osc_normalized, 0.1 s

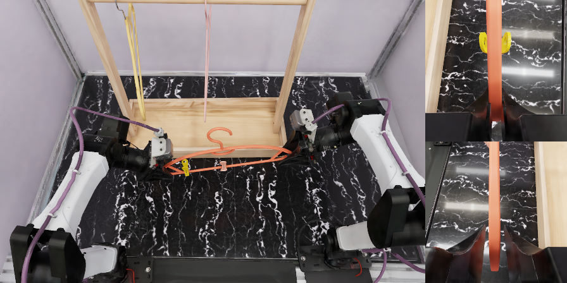R 216 -161 220, -2 92 -38, 100 1 -1, 24. L 211 138 175, 1 -85 -53, -100 -2 3, 8. Camera -182 40 960, 53 -3 -85, -7 -100 -1

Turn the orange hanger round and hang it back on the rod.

[0.005, -0.040, 0.001, -0.002, -0.011, -0.050, 0.07, 0.000, 0.000, 0.000, 0.000, 0.000, 0.000, 1.00]
